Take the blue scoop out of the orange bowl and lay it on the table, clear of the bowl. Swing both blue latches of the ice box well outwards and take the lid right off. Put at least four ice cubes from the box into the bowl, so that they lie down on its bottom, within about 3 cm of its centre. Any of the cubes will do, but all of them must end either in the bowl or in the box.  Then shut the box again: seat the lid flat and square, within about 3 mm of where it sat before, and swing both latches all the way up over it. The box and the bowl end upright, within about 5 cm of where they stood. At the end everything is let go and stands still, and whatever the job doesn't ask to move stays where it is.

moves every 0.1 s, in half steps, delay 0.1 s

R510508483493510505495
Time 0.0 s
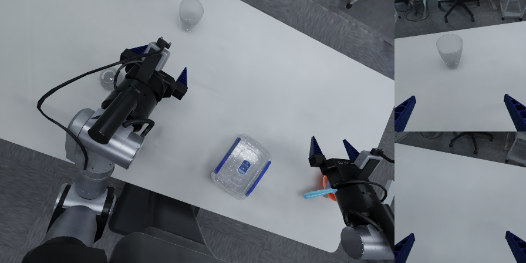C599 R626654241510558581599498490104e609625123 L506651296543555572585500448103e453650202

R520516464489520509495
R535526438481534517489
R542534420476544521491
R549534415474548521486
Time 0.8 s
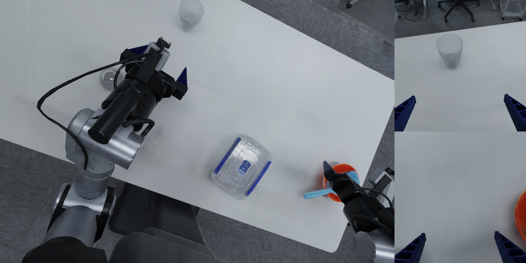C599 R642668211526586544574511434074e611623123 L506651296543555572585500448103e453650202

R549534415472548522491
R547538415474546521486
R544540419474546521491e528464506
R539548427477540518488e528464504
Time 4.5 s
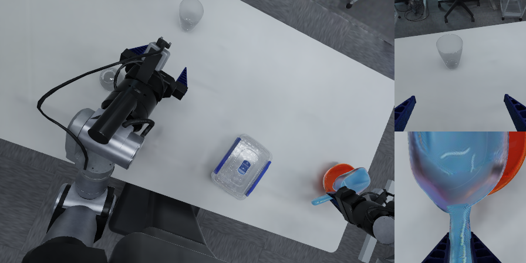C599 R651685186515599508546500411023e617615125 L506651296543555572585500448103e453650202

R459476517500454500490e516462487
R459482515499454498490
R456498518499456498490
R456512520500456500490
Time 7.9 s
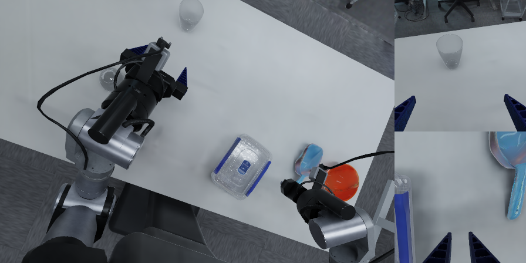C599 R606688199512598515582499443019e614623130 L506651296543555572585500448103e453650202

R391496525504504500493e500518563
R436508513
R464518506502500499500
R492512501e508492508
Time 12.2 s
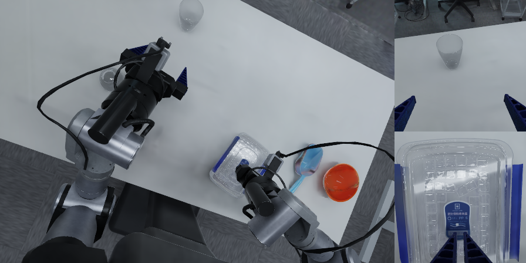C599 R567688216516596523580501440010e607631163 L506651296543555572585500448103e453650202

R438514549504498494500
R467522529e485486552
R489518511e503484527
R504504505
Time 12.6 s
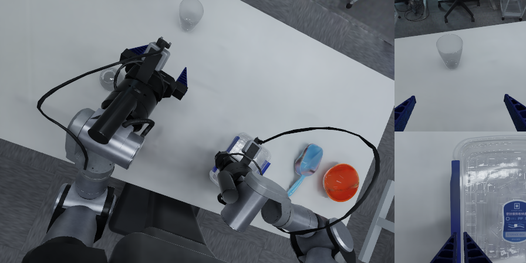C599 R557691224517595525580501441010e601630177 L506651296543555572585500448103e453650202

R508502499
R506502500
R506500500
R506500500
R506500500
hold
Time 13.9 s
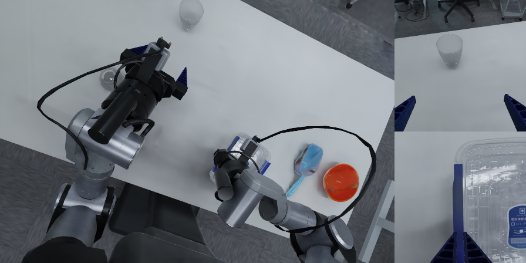C599 R557693225519595525579500439010e600630179 L506651296543555572585500448103e453650202

R493506509
R490506508
R486506508
R484508509e498478531
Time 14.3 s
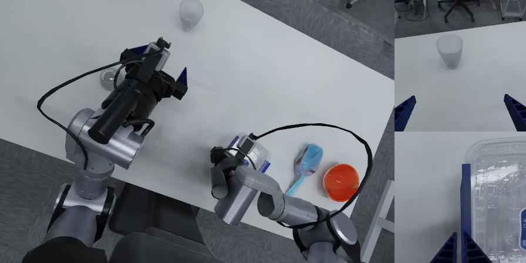C599 R555693227519595525580500440010e600627183 L506651296543555572585500448103e453650202

R484514509e499472533
R491516510
R492522506
R493526503
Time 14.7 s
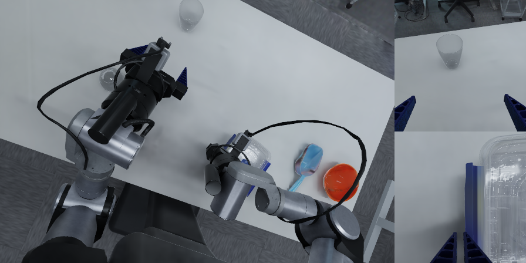C599 R552696229519595526580501439010e599624188 L506651296543555572585500448103e453650202

R497530499e498492510
R498532496e500490511
R503518497
R503508497
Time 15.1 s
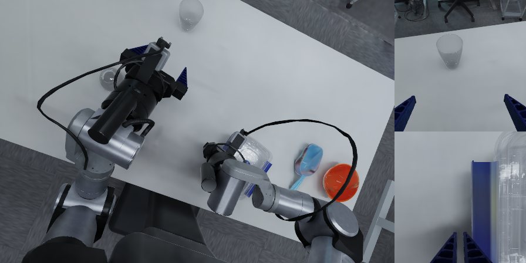C599 R551701229518595525580501440010e598624189 L506651296543555572585500448103e453650202

hold
hold
R497478503 L506508482510508502500
R495456504 L513514464519516503500
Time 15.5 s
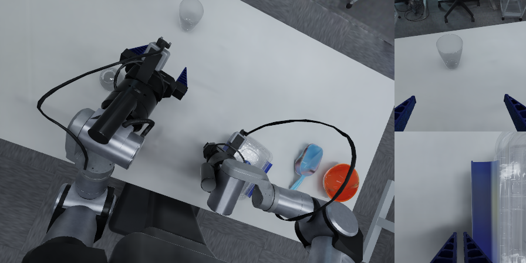C599 R551701229519595525580500440010e598623189 L506651296544554572585502447103e451650200

R493432503499502503500 L523530436530528505488e406482403
R498422494497502503500 L530536421540536507488e379462392
R524428458489500511507e557440496 L527550404540540512485
R549440419482498518507e593428464 L528546406541538509491
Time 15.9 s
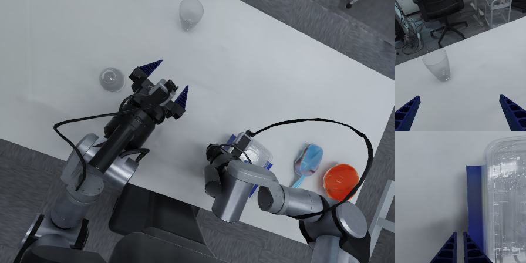C599 R551688227517596521579499439011e601618191 L511655284557537573572521433091e435646183

R564444409479500517512 L529548408541538509487
R554446406479500517508 L529550408539540510491
R542460429485500515508 L529550408541540509487
R530472451489500511500e543450452 L530548410541538509491
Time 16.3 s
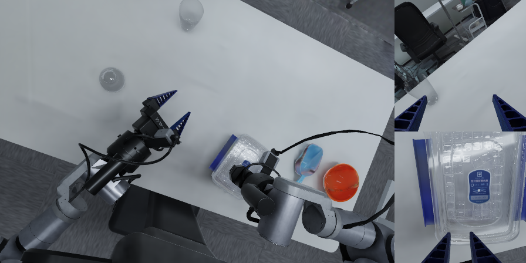C599 R563678209506600506579499439024e618606180 L518662266575518563549547427075e419635176

R512486476496500506500e523462482 L529548408541538509486
R504496494 L531544412543540510490
L531544412543540510487
L531542412542540508491
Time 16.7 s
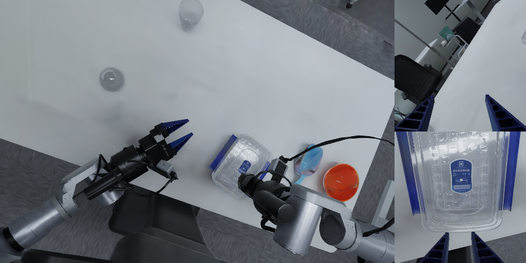C599 R566675204502600503579500438027e623600175 L525671245591505541523575438057e413632183

L529542412542540508487
L529542414543538510491
Re501486508 L529542414543538510487
Re501484508 L529540412542540508491
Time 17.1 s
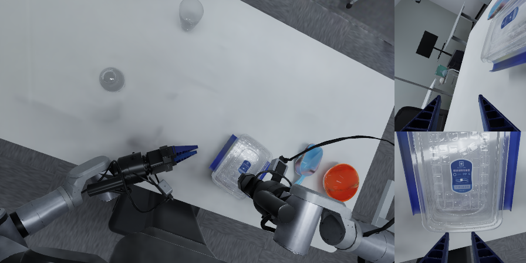C599 R566675204502600503579501438027e623599175 L530678229598503518505591459043e415634190

L529540414544540508487
L529540414544540508491e528522515
L530540425537534506489e532524504
L529542445530526505493
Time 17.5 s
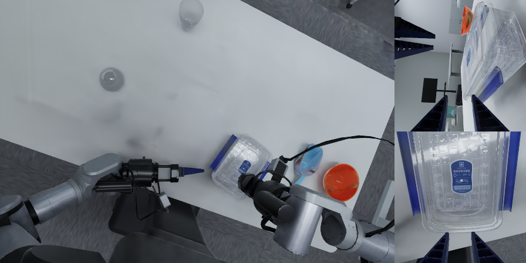C599 R566675204502600503579500439027e623598175 L537688209599508488491599493026e421639195

L524544469516516502500
L520542485504506500500
L509528496e525516483
L503510497e511508485
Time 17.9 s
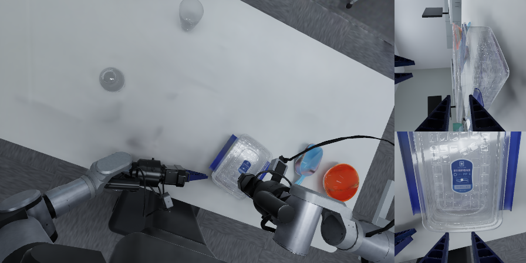C599 R566675204502600503579501439027e623598175 L540695205598510482490599502023e426642196

L500502504
hold
hold
hold
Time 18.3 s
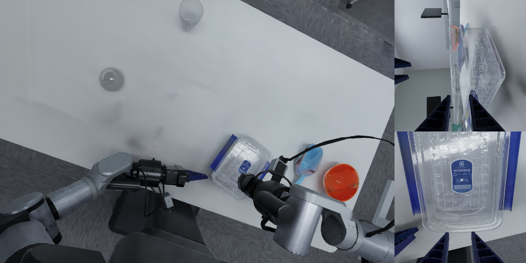C599 R566675204502600503579501439027e623598175 L541696205598510482490599501023e428643194

hold
L510498498
L519498494
L525500492
L523500493500500500500e518510480
L520502496e517508478
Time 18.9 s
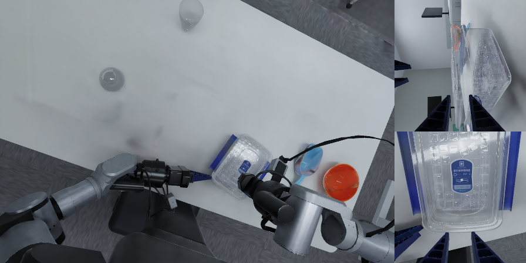C599 R566675204502600503579501439027e623598175 L544695204598510482490599502023e429644194

L516500502
L510502502500498500477
L504502500501498502477
L500502500501500502490
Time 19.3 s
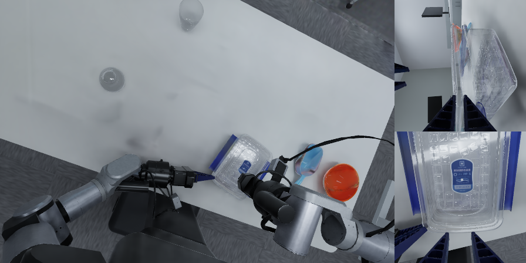C599 R566675204502600503579501439027e623598175 L547695204598510483490600502010e432646191

L497502499500500500490
L497504499500500500490
hold
hold
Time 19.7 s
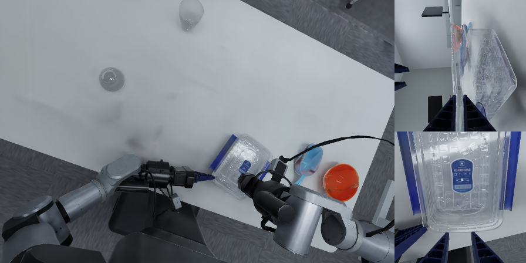C599 R566675204502600503579501439027e623598175 L547695204598510483490600502010e432645191

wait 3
L500488500499500498490
L500474500500500494490
L500460500499500487490
L500452500498500486491
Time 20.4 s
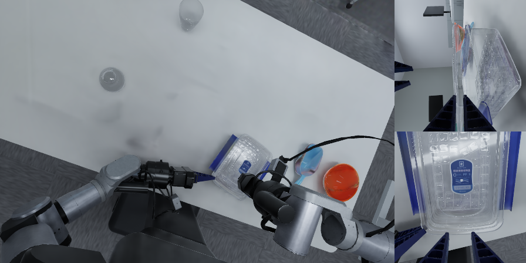C599 R566675204502600503579501439027e623598175 L547692204598507483494600501010e431645190

L493456505497498488491
L487462510498494490491
L462474524500484496491e482486447
L444480536501476497491e477480429
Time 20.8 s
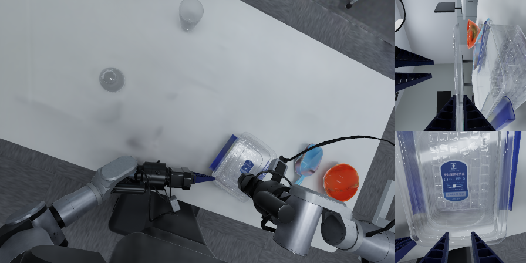C599 R566675204502600503579501439027e623597175 L544686206599501487499600500010e429644187

Re500490506 L429484549501468497491
Re500490506 L424482551501466497491
L421482550499466498491
L421482550501466497491
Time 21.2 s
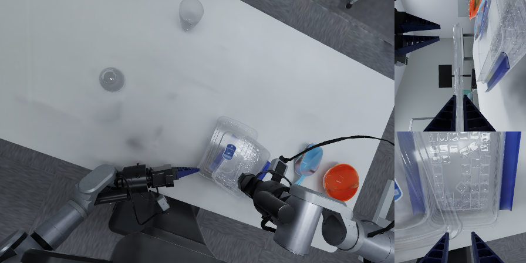C599 R566675204502600503579501439027e623597176 L530684215600501509499600500010e425638173

R504526505508498492500 L429482547501468497491e514478429
R509554507517498484500 L435484542500472500491e523482434
R507568497519496483500 L451486533502478499491
R507568495519496483500 L464488523502486499491
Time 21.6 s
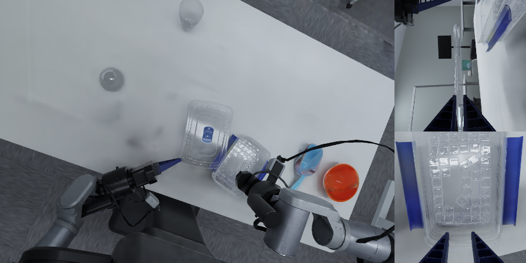C599 R568682206509599513579500439027e622601176 L516681224595501530499600499010e426634161

R501542493510498492500 L485490511501494497491
R495514489 L498492505e510502492
L503494501e510502494
L501494502
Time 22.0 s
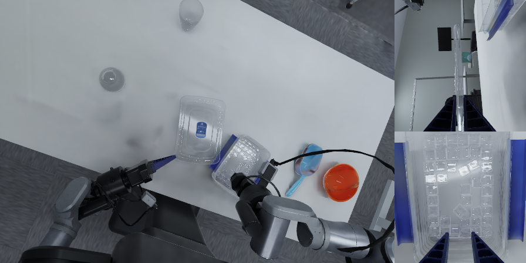C599 R568689205514597519580500440027e620607175 L513681226594501534499600499010e426633159

L500496500
L500494500
L502496499
hold
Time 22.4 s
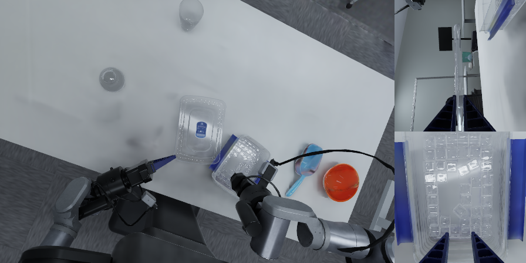C599 R568689205514597519580500440027e620607175 L512681226594500534500600500010e427633158

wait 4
R508518503498498501500
R513536505495496504500
R524558505491498504500
R528570506489496505500
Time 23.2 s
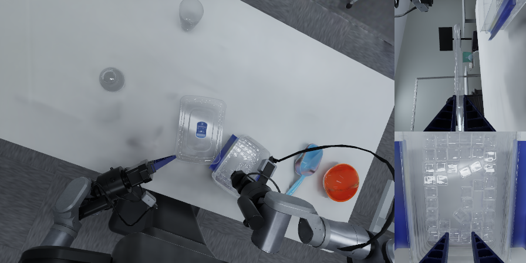C599 R569693207512598518581501442027e621607174 L513680226594500534500600500010e427633158

R525566503489498505500
R522556502491500504500
R512542502
R504534500
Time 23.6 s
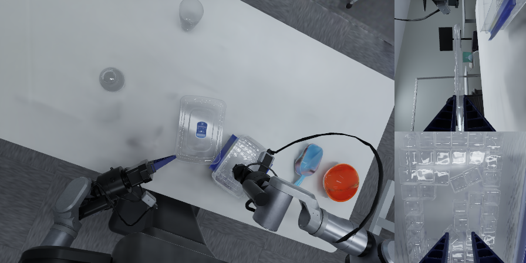C599 R574705208508599512582500443027e621609172 L513680226594500534500600500010e427633158

R500532500e492524490
R499532498e492524490
R497518499498500501473
R497506499500498500473
